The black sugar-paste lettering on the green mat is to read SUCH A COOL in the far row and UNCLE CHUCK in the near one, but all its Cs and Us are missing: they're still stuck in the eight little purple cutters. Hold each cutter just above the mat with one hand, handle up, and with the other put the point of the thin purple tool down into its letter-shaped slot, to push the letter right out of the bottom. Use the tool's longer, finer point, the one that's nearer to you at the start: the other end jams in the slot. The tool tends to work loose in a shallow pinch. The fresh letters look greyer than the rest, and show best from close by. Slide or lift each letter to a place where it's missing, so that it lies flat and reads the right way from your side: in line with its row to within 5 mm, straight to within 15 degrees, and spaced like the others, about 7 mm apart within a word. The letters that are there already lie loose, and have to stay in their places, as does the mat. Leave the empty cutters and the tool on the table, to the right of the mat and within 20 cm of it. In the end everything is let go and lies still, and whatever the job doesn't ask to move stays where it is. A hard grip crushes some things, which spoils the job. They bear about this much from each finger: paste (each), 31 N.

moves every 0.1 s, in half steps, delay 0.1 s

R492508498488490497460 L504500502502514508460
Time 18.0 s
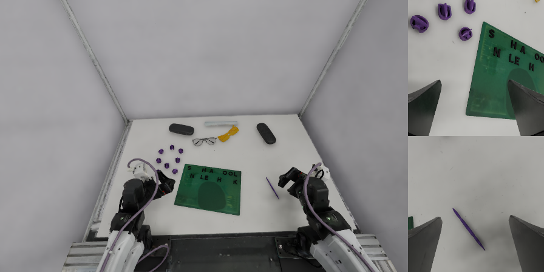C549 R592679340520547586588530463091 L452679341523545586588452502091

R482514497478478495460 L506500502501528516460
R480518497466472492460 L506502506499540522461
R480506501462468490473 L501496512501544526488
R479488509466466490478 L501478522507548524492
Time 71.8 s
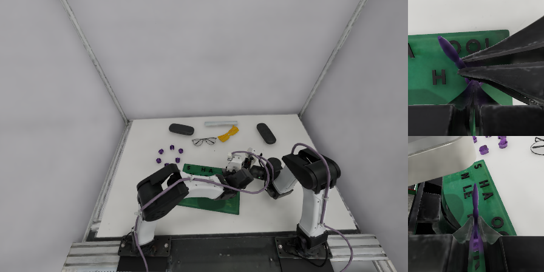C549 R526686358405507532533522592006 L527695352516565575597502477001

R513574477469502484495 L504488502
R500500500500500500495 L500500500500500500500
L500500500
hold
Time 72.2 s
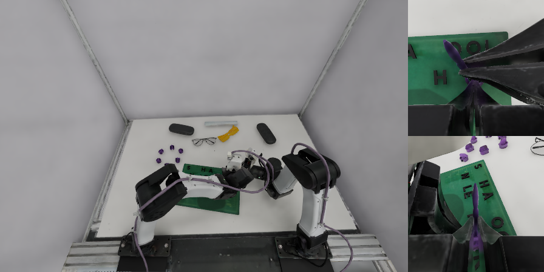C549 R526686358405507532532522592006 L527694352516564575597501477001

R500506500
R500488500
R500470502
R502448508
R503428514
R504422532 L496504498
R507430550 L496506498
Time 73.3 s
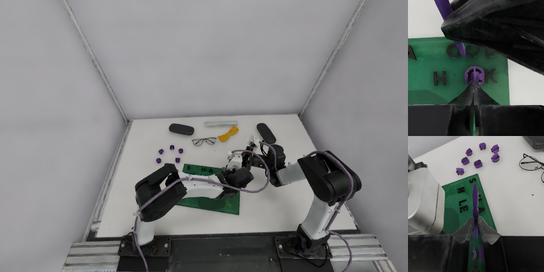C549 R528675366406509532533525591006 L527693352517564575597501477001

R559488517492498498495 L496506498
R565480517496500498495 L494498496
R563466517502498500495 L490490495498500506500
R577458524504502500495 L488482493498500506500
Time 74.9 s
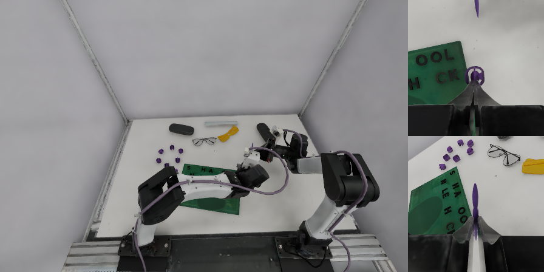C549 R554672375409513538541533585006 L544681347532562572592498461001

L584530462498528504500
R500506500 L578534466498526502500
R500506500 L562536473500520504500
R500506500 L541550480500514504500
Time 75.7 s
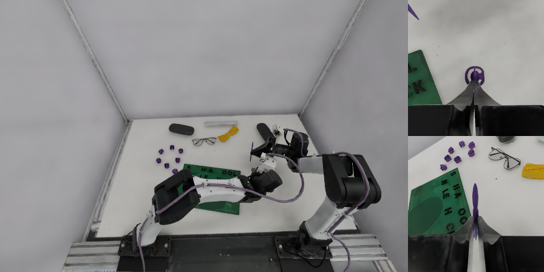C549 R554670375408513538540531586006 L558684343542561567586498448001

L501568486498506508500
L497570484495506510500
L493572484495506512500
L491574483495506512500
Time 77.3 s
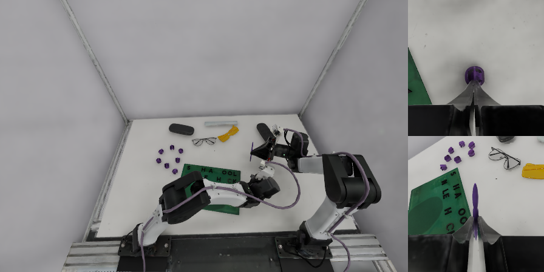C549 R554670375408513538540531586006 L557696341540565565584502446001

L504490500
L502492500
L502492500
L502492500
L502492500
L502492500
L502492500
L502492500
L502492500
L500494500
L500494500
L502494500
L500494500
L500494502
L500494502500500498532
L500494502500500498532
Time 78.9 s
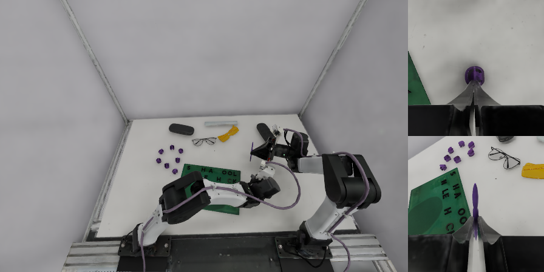C549 R554671375408513538540531586006 L558696341540565565584502446003

L500494502500500498527
L500494502
hold
hold
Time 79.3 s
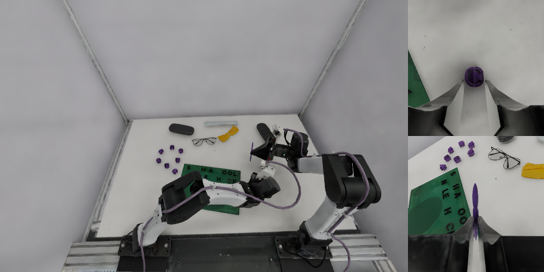C549 R554671375408513538540531586006 L558695341541564565584501446030

L498504500
L494492500498500502516
L490478499498498506516
L496456502500498502512
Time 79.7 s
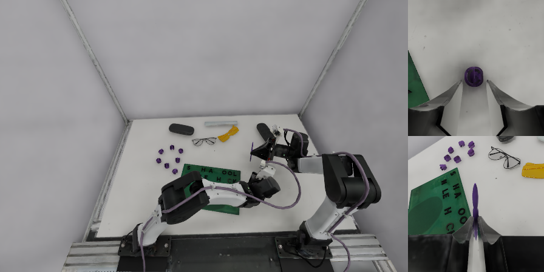C549 R554671375408513538540531586006 L558695341541564564584501446039

L504436504502498498500
L483440519502494494500
L458446532502488494500
L454464532502488496500
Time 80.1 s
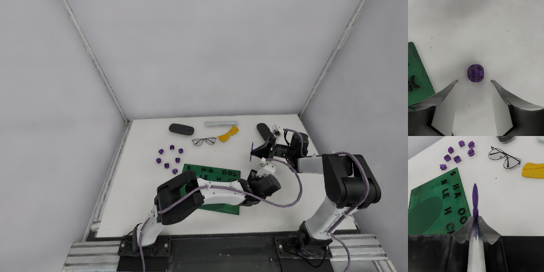C549 R554671375408513538540531586006 L557688341542564565584500446045

L432490538500486502500
L422510544500484504500
L407522545498482506500
L430514538500486504500
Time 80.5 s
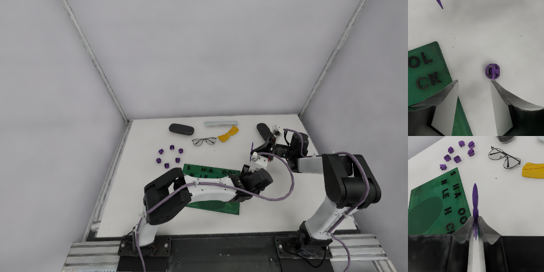C549 R554671375408513538540531586006 L547685344539563567587499450045

L438500539500486500500
L438496541502486498500
L420502544502484500500
L436504539500488500500
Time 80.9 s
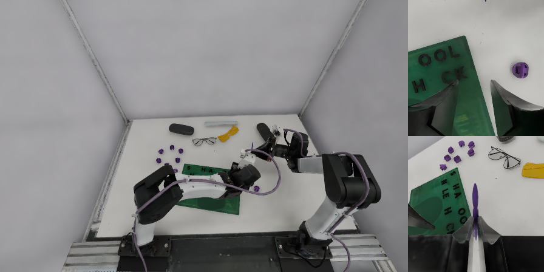C549 R554671375408513538540531586006 L537685349534564569590500456045

L436504539500488500500
L436504537500490500500
L420510540500488502500
L436508535500488502500
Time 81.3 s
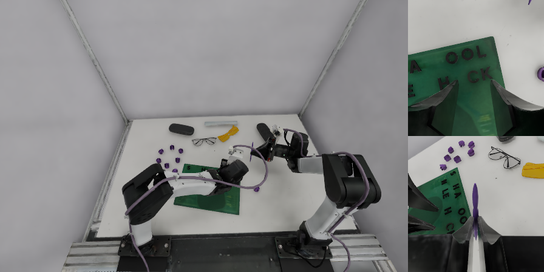C549 R554671375408513538540531586006 L526685354530564571592499462045

L438504537502488500500
L438506535500490500500
L420510538500488502500
L436508535500490502500
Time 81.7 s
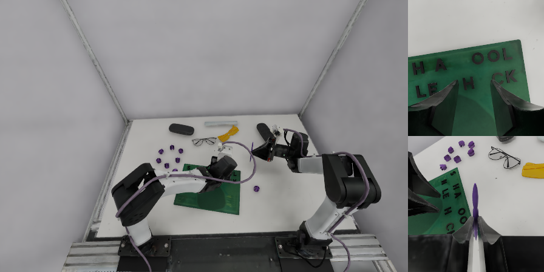C549 R554671375408513538540531586006 L516686358525564573595499468045

L436506537500490502500
L438508535500490502500
L422512538498488502500
L434510533500490502500
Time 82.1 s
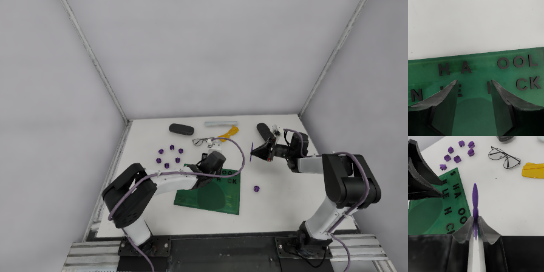C549 R554671375408513538540531586006 L505685363521564574596499474045

L434508533500490502500
L436508533500492502500
L424510536498490502500
L436510533498490502500
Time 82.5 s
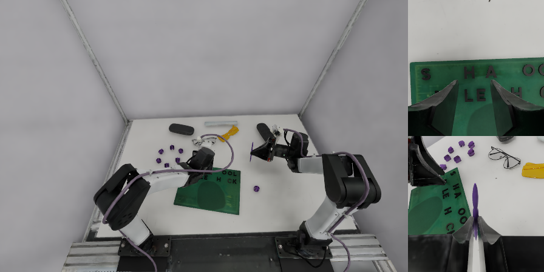C549 R554671375408513538540531586006 L495686368516564576598499480045

L436510531498490502500
L436510531500492502500
L422512536498490502500
L432512530498490502500
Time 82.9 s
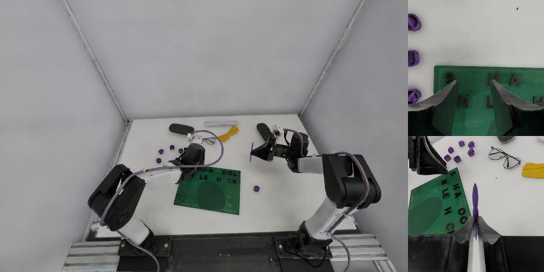C549 R554671375408513538540531586006 L485686372511564576599499486045

L436508533500490500500
L438508531500490500500
L424508536500488500500
L432508534500488500500
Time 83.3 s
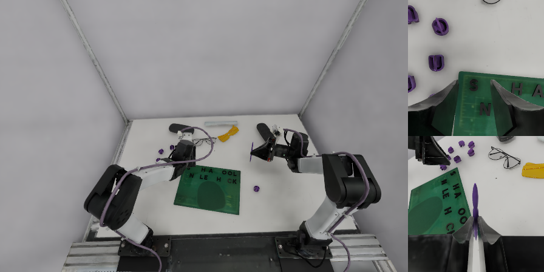C549 R554671375408513538540531586006 L474686377506564577600499493045

L438510533502488500500
L448512531502490500500
L452516530502492500500
L463532522500494500500
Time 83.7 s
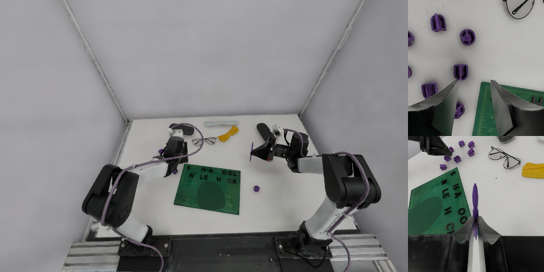C549 R554671375408513538540531586006 L465685382501562579600498500045

L479548511
L494560502494500502500
L496558500492500504500
L498550500492500504500
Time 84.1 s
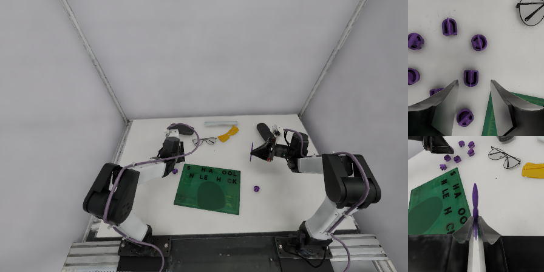C549 R554671375408513538540531586006 L461688383499561579600498503045

L496542502494500502500
L494544498494500504500
L492550496492500504500
L494552494490500503500
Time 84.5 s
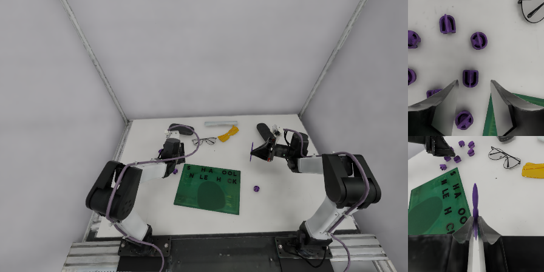C549 R554671375408513538540531586006 L461690383500561579600498502045

L494546496490500503500
L496540498492500504500
L496534498492500502500
L494532498494500502500
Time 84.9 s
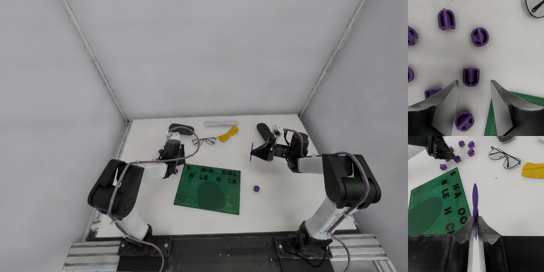C549 R554671375408513538540531586006 L461692383499562579600498502045

L494534498492500502500
L494534498492500504500
L496530498492500504500
L496516500
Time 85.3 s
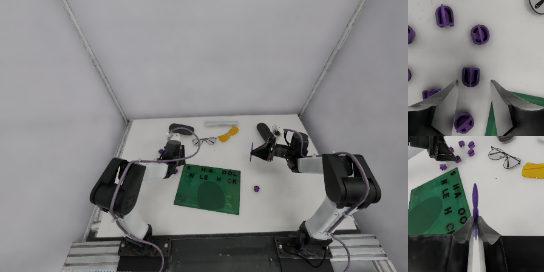C549 R554671375408513538540531586006 L461695382499564577600499502045

L496502502
L498494504
L498494504
L500494504
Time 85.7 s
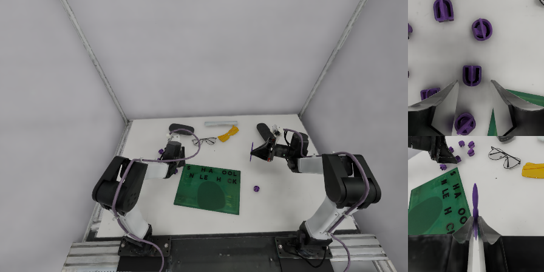C549 R554671375408513538540531586006 L461697382499565576600500502045

L500494504
L500494504
L502494504
L502494502
L502494502
L502496502
L502494502
L502496502
L502496502
L502496502
L502494502
L502496502
L502496502
L502496502
L500496502502500498460
L500496502502498498460
L500496502502498498467
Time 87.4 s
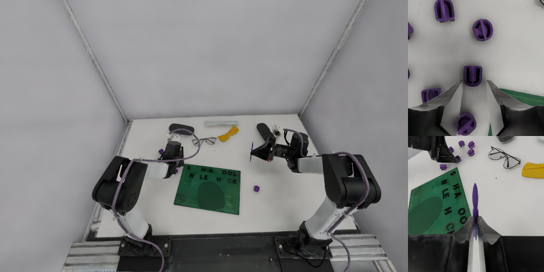C549 R554671375408513538540531586006 L461697382499565576600500502019

L502496502
L502496502
L500496502
L500496502
L498482494496500500500
L497470486492500502500
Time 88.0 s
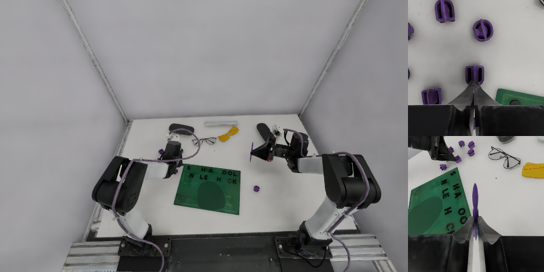C549 R554671375408513538540531586006 L461696382498565576600500502001

L494444492496498502500
L494428498500494500500
L519448483
L542474466494498504500
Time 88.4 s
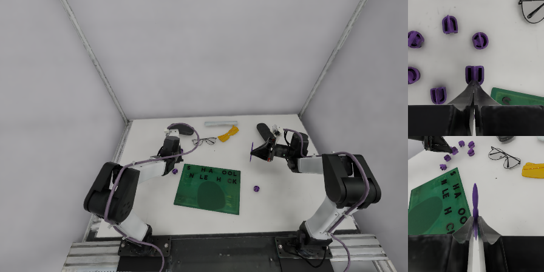C549 R554671375408513538540531586006 L461685384499562579600498503001

L565506447490502505500
L577522440488506507500
L569520446490504505500
L565516449494500506500
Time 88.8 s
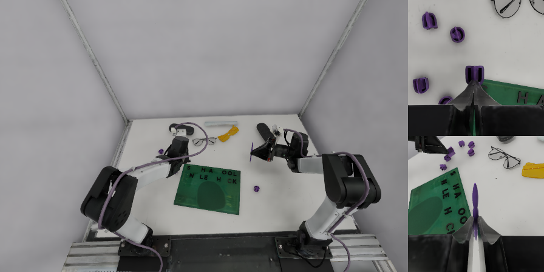C549 R554671375408513538540531586006 L472683378503563578600497499001

L565512451496500506500
L567510453496500506500
R480496501504500502495 L568510456496502508500
R462494502508498502495 L566514457496500508500
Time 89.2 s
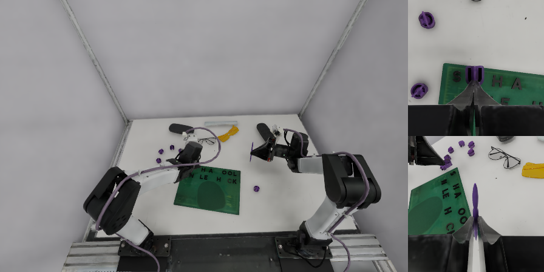C549 R554671375408513538540531586006 L485682371507563578600496494001

R450492503510498503495 L562522457495500510500
R434494500510496503495 L561532453493502512500
R426496498510496505495 L561536451491502514500
R424500494508494504495 L558532455493502514500
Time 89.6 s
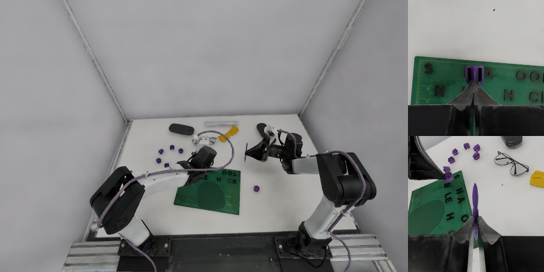C549 R545670374407511535536527589006 L498681365512562578599495489001

R420502492508494504495 L562528457495502512500
R422498492508494504495 L562528457495502512500
R422496494510494505495 L564526457497502512500
R428496492510494505495 L562530461497504512500
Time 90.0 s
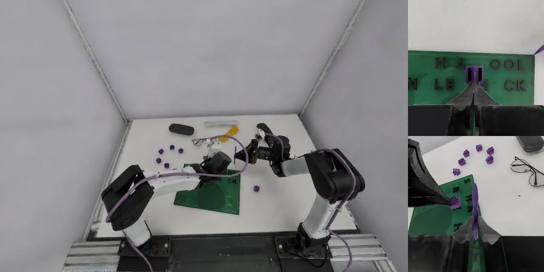C549 R532672371404509528529525592006 L511680360516562577599494485001

R438494497510494505495 L552532467499504512500
R450488501512496507495 L537534474499502512500
R467482510510500507495 L517534483499498512500
R479486509510502505495 L501542490499496514500
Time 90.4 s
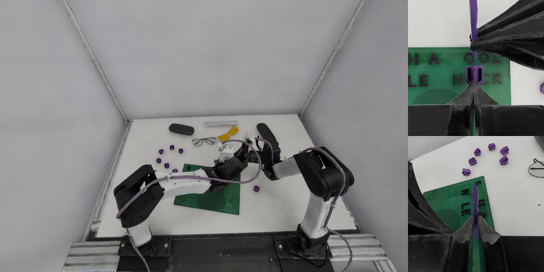C549 R523675367403508522523524594006 L522681355520561576598493480001

R490490507508504504495 L488550493499496514500
R492494502508504504495 L484556495499496514500
R494500500504504502495 L486554495499498514500
R494506494 L484554493497498514500
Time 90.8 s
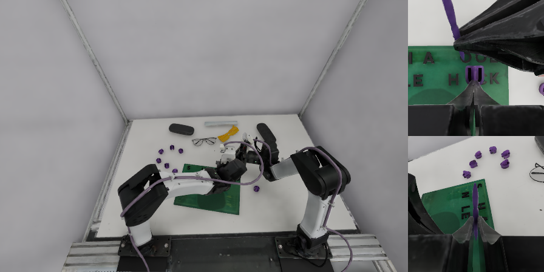C549 R521675367403507522523522595006 L523683355520561576598493480001

R496508494 L478558491497498516500
R496510492 L477562489497498518500
R496512492498502502495 L475564489497498518500
R498510494 L473566487497498518500
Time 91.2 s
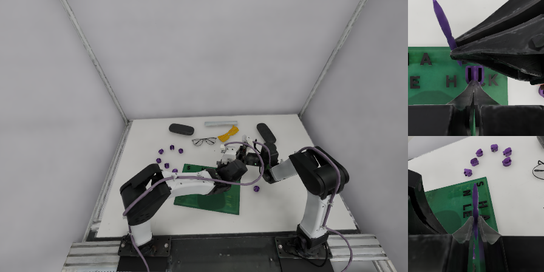C549 R521676365403507522523522595006 L524684355520561576598493480001

R498504498 L471562486497498518500
L473556487497498518500
R498496502 L473550489497498516500
R498496502 L475550489497498516500
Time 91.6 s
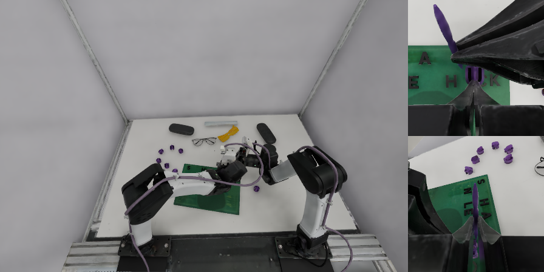C549 R521678364403507522523523595006 L523686355520562576598493480001

L473550489497498516500
L473550487497498518500
L475546487497498516500
L484528491497498512500
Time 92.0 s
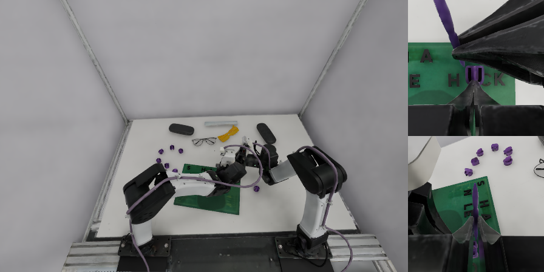C549 R521677365403506523523523595006 L522689354517563576598496481001

L492510496
L496498500
L498496500
hold
